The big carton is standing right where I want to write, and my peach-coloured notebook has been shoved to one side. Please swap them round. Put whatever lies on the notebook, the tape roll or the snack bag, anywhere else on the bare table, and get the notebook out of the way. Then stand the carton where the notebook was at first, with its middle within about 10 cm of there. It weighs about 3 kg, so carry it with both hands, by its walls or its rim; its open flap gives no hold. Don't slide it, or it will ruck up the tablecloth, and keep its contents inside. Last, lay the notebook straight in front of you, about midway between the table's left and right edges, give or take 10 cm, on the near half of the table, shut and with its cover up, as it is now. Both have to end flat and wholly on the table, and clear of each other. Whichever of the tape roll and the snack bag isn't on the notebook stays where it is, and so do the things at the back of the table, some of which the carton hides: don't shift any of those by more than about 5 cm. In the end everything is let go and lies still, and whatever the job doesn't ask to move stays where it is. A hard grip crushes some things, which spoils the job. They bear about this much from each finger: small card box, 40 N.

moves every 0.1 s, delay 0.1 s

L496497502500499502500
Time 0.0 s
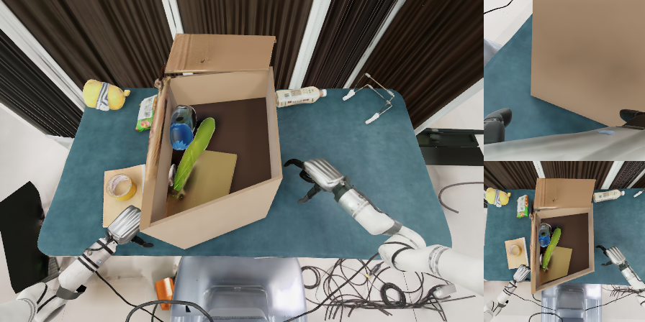C564 R539671314424565490469478593105e602591243 L431697287565576495535476591102e389608231

L493495504499498504500
L485489510499495507485
L479485514498493510485
L474483516498491512484
L473483517498491513489
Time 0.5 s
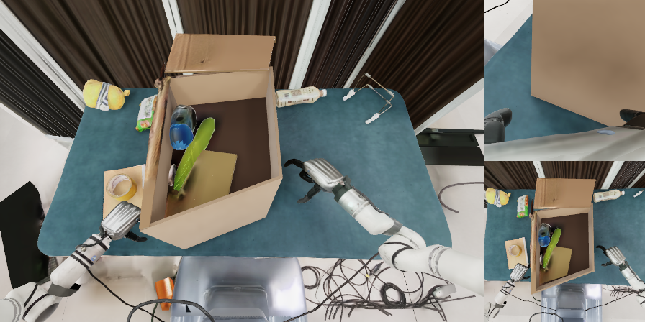C564 R539671314424565490469478593105e602591243 L424692290555583498531482593086e386598232

L473486517497491512486
L473487518497491512490
L472491517498491512490
L472493518498491512494
L472497517497490512494
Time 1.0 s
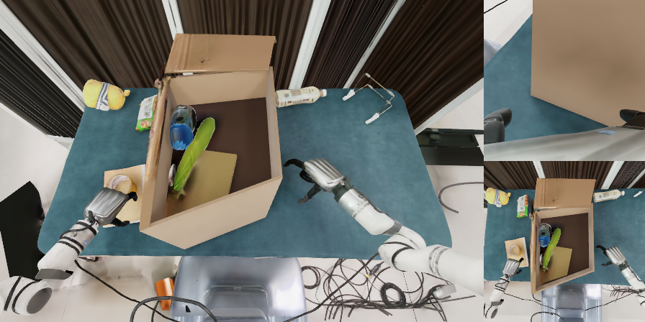C564 R539671314424565490469478593105e602591243 L409686299533594502519491598062e386584234

L473498518497490512500
L475500516498491511495
L479500515498493509500
L484502510498494506500
L487502509499495506500
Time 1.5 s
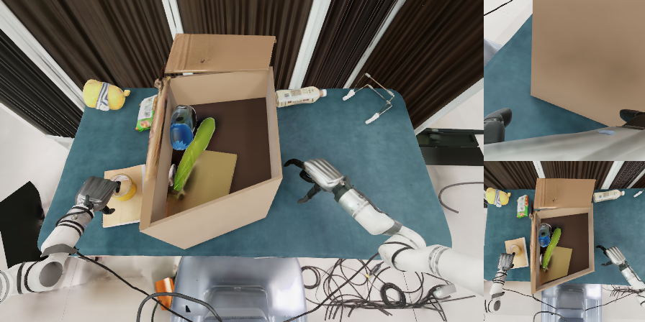C564 R539671314424565490469478593105e602591243 L396686307513599502505498600052e390580240

L489503507499496505500
L491501507499497504500
L492501505499498504500
L495501503499498503500
L496501503
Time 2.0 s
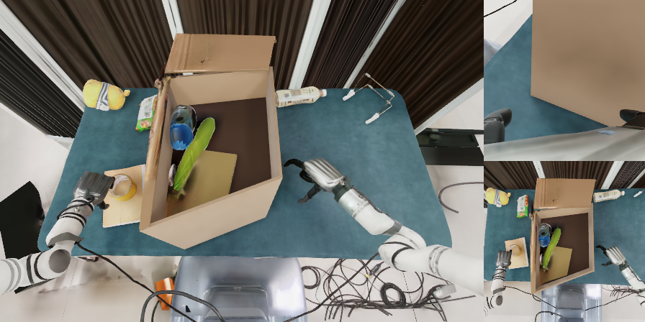C564 R539671314424565490469478593105e602591243 L391687311504600501500499600052e393580244

L497500503
L497501502500499502495
L497502502500499502495
L497501503500498502500
L496500502
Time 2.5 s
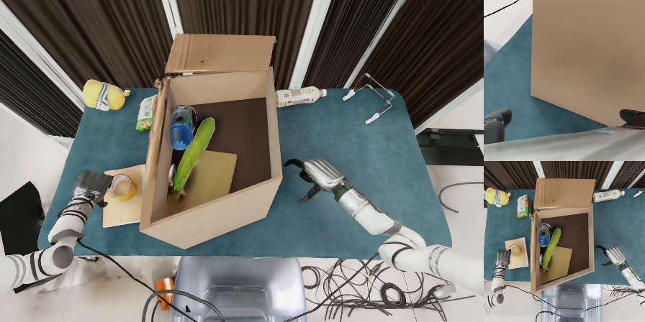C564 R539671314424565490469478593105e602591243 L389687312501600500497500600046e394581245

hold
hold
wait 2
L504508501
L508515502
L510525502
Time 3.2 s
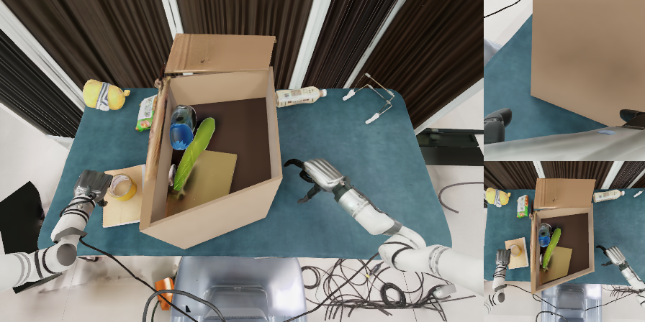C564 R539671314424565490469478593105e602591243 L389689313500600500496500600046e395583247

L508530503
L505527500
L502522498
L499513499
L500508498
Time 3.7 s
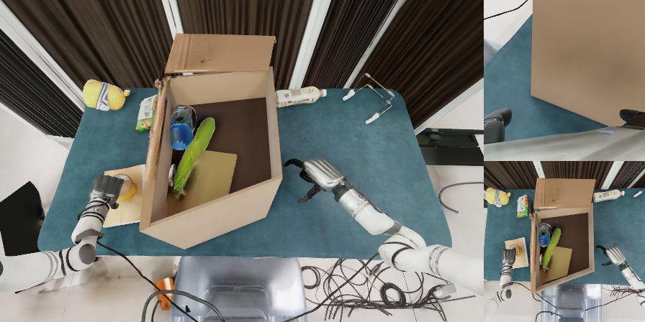C564 R539671314424565490469478593105e602591243 L392701314500600501496499600046e398594249

L499503500499500500460
L500501499499500500460
L500500500500500500491
hold
hold
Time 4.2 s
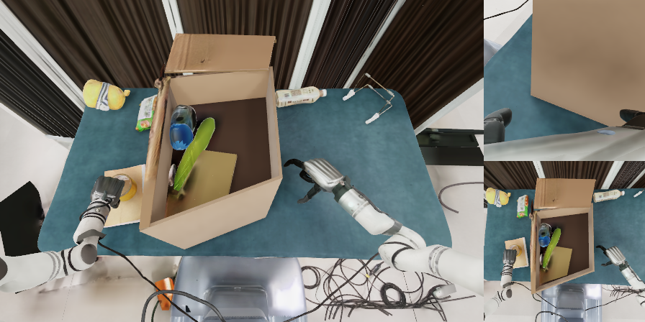C564 R539671314424565490469478593105e602591243 L392702313500600500496500600007e398594249

hold
L499489500
L499478500
L499472503
L499472503
L499484501
L499494501
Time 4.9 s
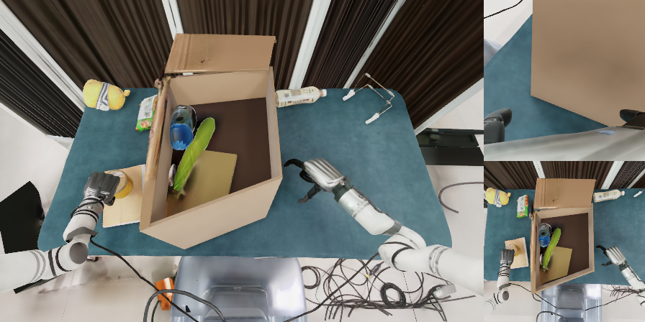C564 R539671314424565490469478593105e602591243 L392692313500600500496500600007e397586249

hold
hold
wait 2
L494500498
L488500495500499500498
L478501488500497501498
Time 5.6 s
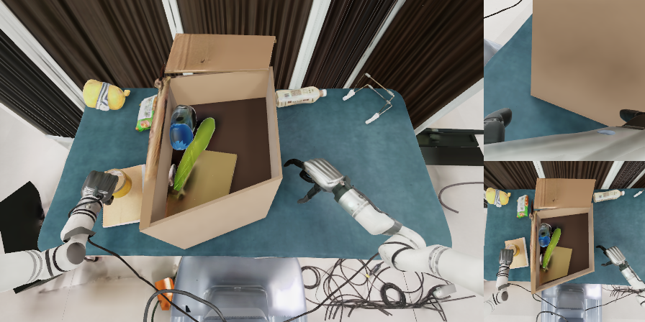C564 R539671314424565490469478593105e602591243 L390691313500600500496500600007e396585248

L472502484500496501498
L468502483500495500498
L468501484500495500498
L468502483499496500498
L469502482499496500498
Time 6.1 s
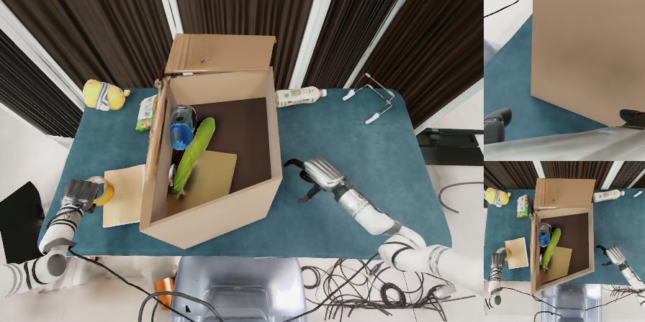C564 R539671314424565490469478593105e602591243 L376692306501600501489499599007e391585242

L468502482499496501498
L469502483500496501498
L468502482500496501498
L468502482499496500498
L470505483499496500498
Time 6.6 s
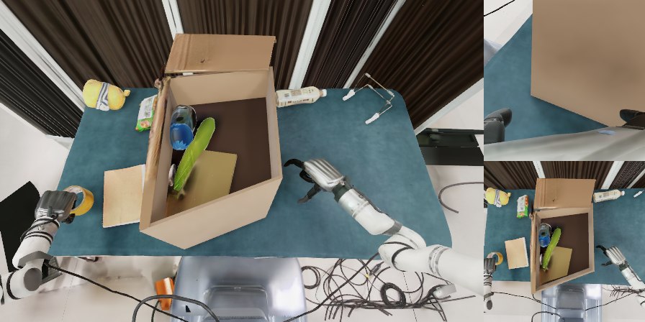C564 R539671314424565490469478593105e602591243 L360692298500600501481499598007e387586236

L474507485499496501498
L484508488
L492512493
L495515496
L497515495499499499498
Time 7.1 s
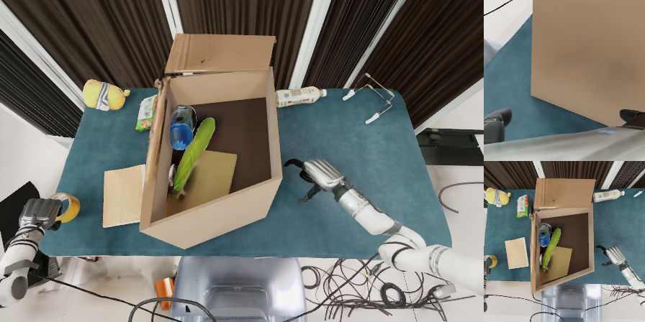C564 R539671314424565490469478593105e602591243 L351696293499600500477499597007e385590233

L497512495
L498510497
L500509498
L501508499
L500507498
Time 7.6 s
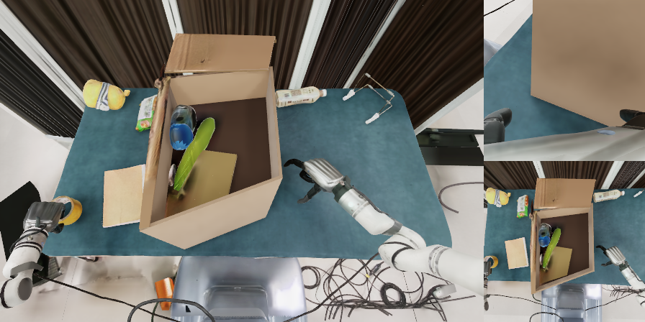C564 R539671314424565490469478593105e602591243 L350701293500600500476500597007e386595232

L500507498
L500506498
L501506499
L500504499500500500540
L500502498500500500540
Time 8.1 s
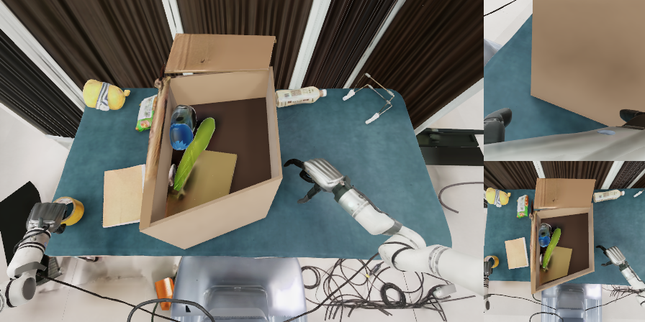C564 R539671314424565490469478593105e602591243 L350703293500600500476500597011e386598232

L500501498500500500522
L500502498500500500506
L500502498
L501502498
hold
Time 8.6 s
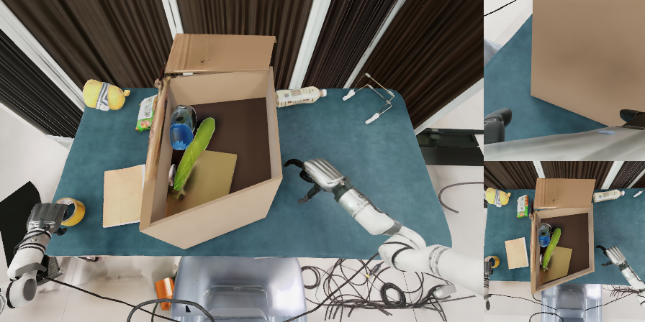C564 R539671314424565490469478593105e602591243 L349703292500600500476500597035e386598232

hold
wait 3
R501494501502499498494 L500492500
R502488502504498496494 L500483501
R504475505507497493491 L503467505501501501500
R505466506510496490493 L508456507501503501500
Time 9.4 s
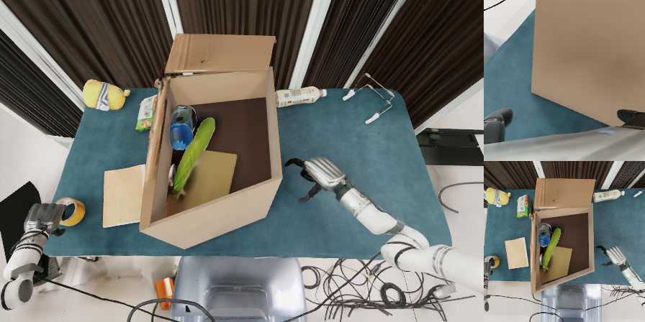C564 R540668314428569491466476591099e602587242 L350699291500600499477501597035e386593232

R505460508512495489491 L517452511501506503506
R506459507512494489493 L524453513501509505506
R505459508513494488490 L532456515502510503508
R504459508513494488492 L531456516502510504507
R502459508512495489490 L532457516501511505507
